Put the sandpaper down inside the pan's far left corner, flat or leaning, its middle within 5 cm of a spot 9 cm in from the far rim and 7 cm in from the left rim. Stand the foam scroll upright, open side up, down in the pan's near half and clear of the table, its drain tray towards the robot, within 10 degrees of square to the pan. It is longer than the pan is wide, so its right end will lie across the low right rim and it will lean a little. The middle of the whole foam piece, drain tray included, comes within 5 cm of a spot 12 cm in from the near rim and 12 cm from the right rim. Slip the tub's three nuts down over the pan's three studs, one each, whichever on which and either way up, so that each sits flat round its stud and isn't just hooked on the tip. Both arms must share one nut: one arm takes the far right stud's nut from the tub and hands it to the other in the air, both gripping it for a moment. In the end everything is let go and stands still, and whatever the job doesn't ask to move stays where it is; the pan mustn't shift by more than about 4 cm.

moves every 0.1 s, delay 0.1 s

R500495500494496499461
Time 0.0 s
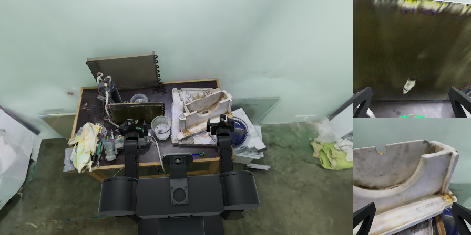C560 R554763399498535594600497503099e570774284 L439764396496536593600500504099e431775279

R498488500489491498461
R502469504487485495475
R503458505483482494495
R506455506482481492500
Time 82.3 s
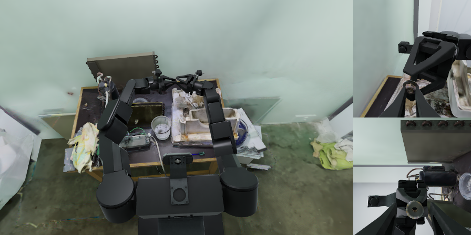C560 R497730441407500537500600501043e563748350 L497731440597508523523500403012e418711365

hold
hold
hold
R500501500499500500460
R500500500499500500460
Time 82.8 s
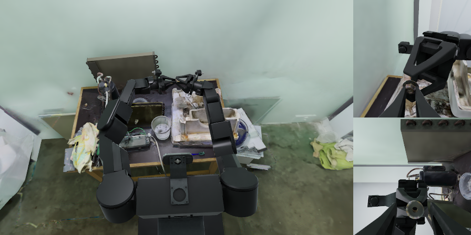C560 R497730441407500537500600500029e563749350 L497731440597508523523500403012e418711365

R500500500500500500472
R500499500500500500482
R500500500500500500482
R500499500500500500482
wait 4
L500500500500500500514
L500500500500500500513
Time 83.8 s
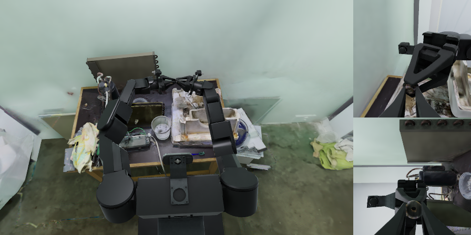C560 R497730441407500538500600500019e563749350 L497731440597508523523500403013e418711365

L500500500500500500511
hold
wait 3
L487500499
L474501499500500502500
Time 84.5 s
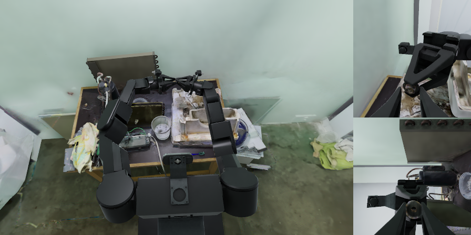C560 R497730441407500538500600500019e563748350 L496731439597508522522500403023e417709365

R511502501501500499490 L458506505502499514500
R522505502501500498490 L452509509503499524500
R526513509501502487490 L452506513504499529500
R528520516502504477490 L452510514504498533500
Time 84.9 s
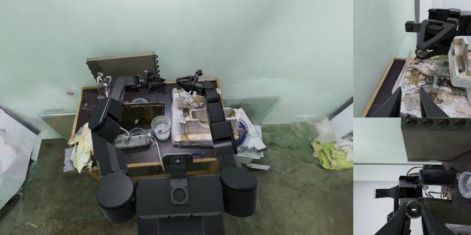C560 R501733441408506538507600502019e566746351 L477734442590535524522509403023e411702364

R520520519503503471490 L453515513504498534500
R514517521504503468490 L454517511504499534500
R512519520504503467490 L460521509503499533500
R514521520504503467490 L466524507503500533500
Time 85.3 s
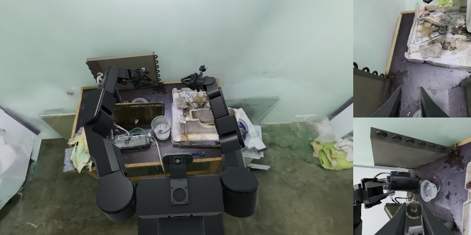C560 R505741448420542543550586508019e572737357 L457741446561574528516523404023e409691365

R516523520503504467490 L474531503502500534500
R516522521503504467490 L483534501502501534500
R516521521503504467490 L492535499503504533500
R515521521503504467490e483477517 L500537498502505532500
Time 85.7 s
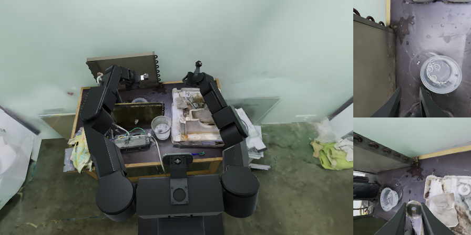C560 R511750456450570551584553510019e570727364 L439753449515593533507532406023e412688366

R512525518503503469490e478482515 L507542495500506524500
R503529514501502472490 L509551493499505516500
R509540511501502475490 L506557489498503508500e515532502
R515547509501503481490 L505557487497502503500e511533500
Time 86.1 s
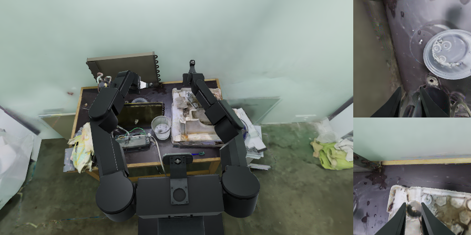C560 R513759462482579558598514511019e563721369 L436768449489593535494534406023e418692368

R517548503499504487490 L508546490497501499500
R513545498498503491490 L512534494
R506539494498501495490 L514522497
R502536490496501498490 L513518497
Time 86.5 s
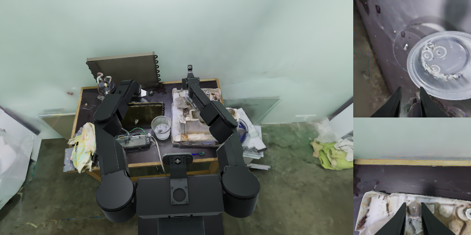C560 R517772464494579561600500509019e558721369 L435779448490594534495534406023e420699368

R502528492497501499490 L511516495
R501522494 L511514494
R501515495 L512511494
R502512496 L513509495
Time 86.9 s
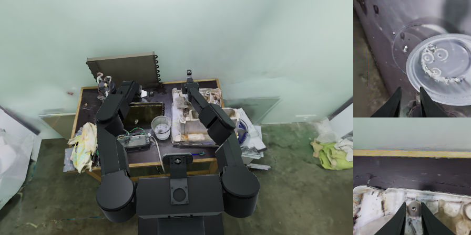C560 R517779462495580560600500508019e556724368 L435781448490594534496533406023e422700369

R502508497 L514509495
R502507497 L514509495
R502507497 L511508496
R502507498 L507504498
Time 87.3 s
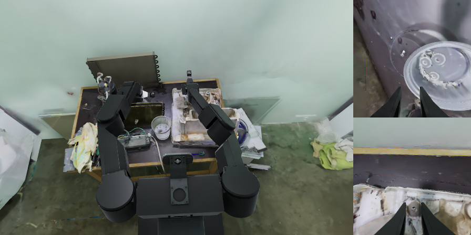C560 R517779462495580560600500508019e556724368 L438783447491594533494532405023e422701369

R502507498 L502501499
R501505498
R500502499
hold
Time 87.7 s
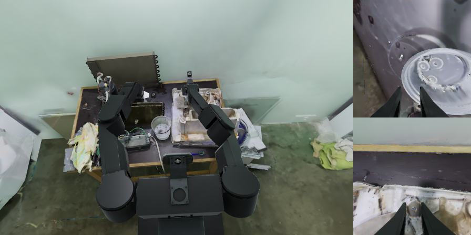C560 R517781462496581559600500508019e555724368 L438783446491594533494532405023e423701369

hold
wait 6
R500503500 L498502499500500500477
R500506499 L498503498500500500477
R500508498 L498513498500500500490
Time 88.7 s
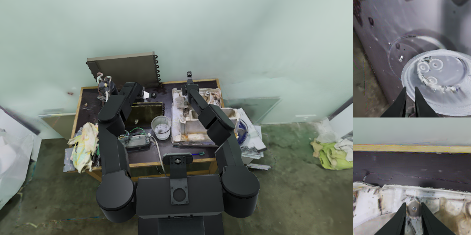C560 R517781462496581559600499508019e555725368 L439783446491594533493532406000e424702369

R500510497 L496522500
R500510497 L493524501
R500509497 L496519504
R499506498 L499507511502499501500
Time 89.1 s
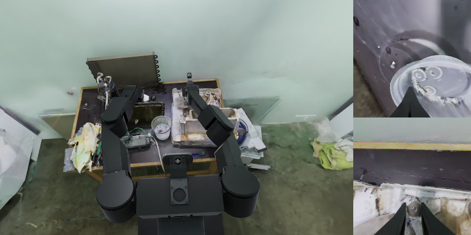C560 R517784461496581559600499508019e555725368 L438792447493594533493532406000e428704369

R499503498 L495499515506498501500
R499503498 L491497514507498501500e502502500
R499502498 L491499512507499501500
R499502498 L492501511507499500500
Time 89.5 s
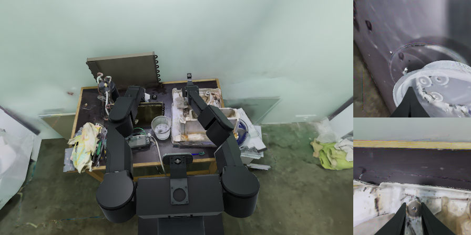C560 R517784461496581559600499508019e554726368 L438791453492590542492541409000e433706370

L492502510507500500500
L491501506504499500500
L490501501
L490500500
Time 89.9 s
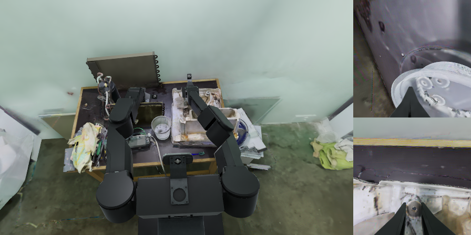C560 R517785461496581559600499508019e554726367 L439791455493588548491547412000e433707370

L489499500
L490499500
L489500500
L491500500
